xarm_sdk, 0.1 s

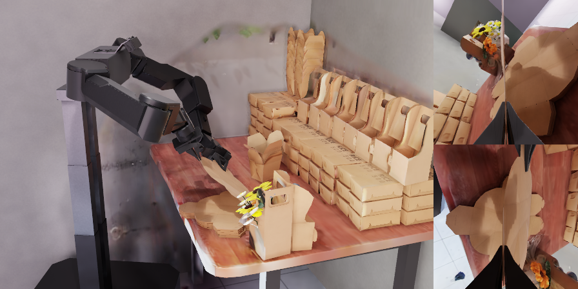R 336 -115 203, 40 24 -88, 86 22 45, 2. L 407 28 101, 38 -92 -12, -61 -15 -78, 2. Camera 563 -1705 835, -10 93 -34, 99 10 0
right.set_servo_cartesian([336.2, -114.6, 202.6, 153.0, -7.0, 108.1])
right.set_gripper_position(13)
left.set_servo_cartesian([407.3, 28.2, 100.7, -99.0, -38.3, -151.9])
left.set_gripper_position(14)

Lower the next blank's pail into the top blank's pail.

right.set_servo_cartesian([334.5, -116.9, 208.8, 151.1, -9.5, 107.6])
right.set_gripper_position(0)
left.set_servo_cartesian([408.1, 30.2, 112.7, -99.6, -37.2, -150.0])
left.set_gripper_position(0)
